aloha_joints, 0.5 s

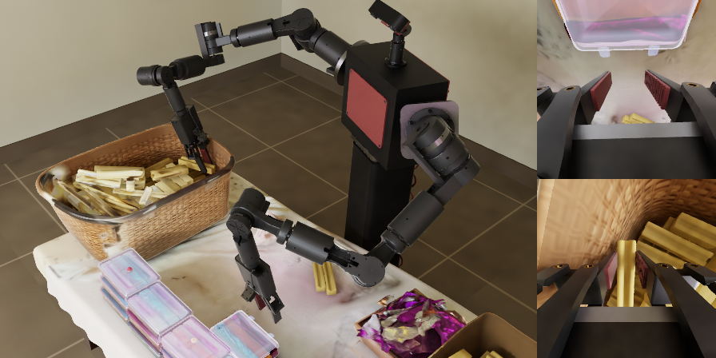R joints -33 48 59 -72 82 112 -92, 455 -280 148, -29 7 -95, 70 70 -16, 29. L joints 38 69 -72 -70 -59 114 -64, 459 365 73, -24 -9 -97, 36 -93 0, 54. Camera 865 1472 1313, -28 -78 -56, -94 34 0
[0.670, 1.196, -1.263, -1.228, -1.033, 1.993, -1.120, 0.64, -0.584, 0.845, 1.024, -1.259, 1.433, 1.963, -1.598, 0.34]

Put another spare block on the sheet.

[0.670, 1.196, -1.263, -1.228, -1.033, 1.993, -1.120, 0.66, -0.568, 0.846, 1.036, -1.255, 1.459, 1.980, -1.508, 0.22]
